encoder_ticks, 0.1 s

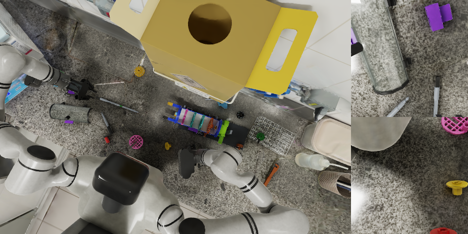R joints 36 64 -124 -123 -90 -77 127, 175 -160 43, -14 27 -95, 89 45 0, 15. L joints -9 -61 81 94 83 102 -287, 244 323 99, 3 -36 -93, 100 6 1, 21. Camera 216 -84 933, 10 4 -99, 41 -91 0
2457,2774,635,649,1021,1173,3494,15,1940,1359,2965,3121,2990,3205,-1217,21

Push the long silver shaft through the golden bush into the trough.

2534,2750,669,629,1064,1137,3580,0,1958,1344,2975,3086,3012,3194,-1168,22
